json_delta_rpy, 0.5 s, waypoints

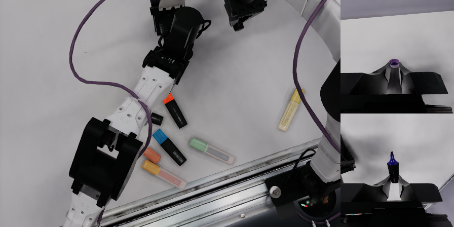R 432 -266 66, 20 0 -98, -3 -100 0, 26. L 538 -114 18, 94 -10 -34, -11 -99 0, 26. Camera 174 -1 734, 13 -5 -99, -32 -95 0

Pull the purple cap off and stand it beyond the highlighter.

{"right": {"position": {"x": -0.9, "y": 0.1, "z": -1.4}, "rotation": {"roll": 0.6, "pitch": 0.3, "yaw": -0.3}, "grip": 0.10}, "left": {"position": {"x": 0.2, "y": -0.1, "z": 0.0}, "rotation": {"roll": -0.2, "pitch": 0.0, "yaw": -0.1}, "grip": 0.56}}
